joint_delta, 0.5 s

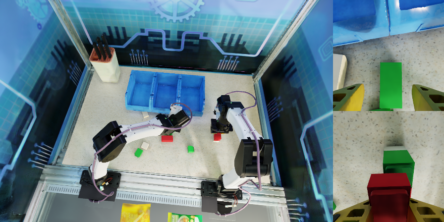R joints 6 96 69 -66 1 4, 278 -280 83, -6 -1 -100, 4 -100 1, 31. L joints -55 116 84 -33 -22 -39, 322 -42 73, 53 -10 -84, -19 -98 -1, 47. Camera -84 -30 980, 46 3 -89, 9 -100 1

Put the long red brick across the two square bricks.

R490480488525503482469 L501513501481520493501
